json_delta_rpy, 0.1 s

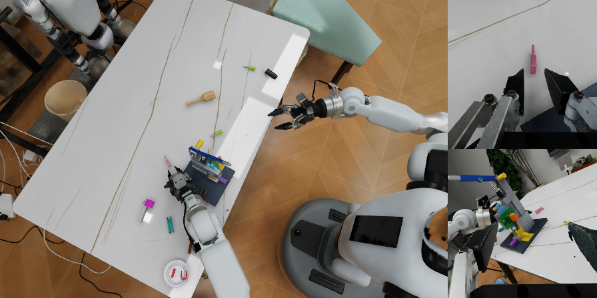R 463 -246 159, 77 64 -4, 53 -67 -52, 85. L 741 47 35, 73 -46 -50, -55 -84 -4, 29. Camera 450 205 1100, 13 -28 -95, -91 -41 0

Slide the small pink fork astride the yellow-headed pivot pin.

{"right": {"grip": 0.84}, "left": {"position": {"x": 5.3, "y": -3.0, "z": -4.2}, "rotation": {"roll": -0.5, "pitch": 0.0, "yaw": -0.5}}}
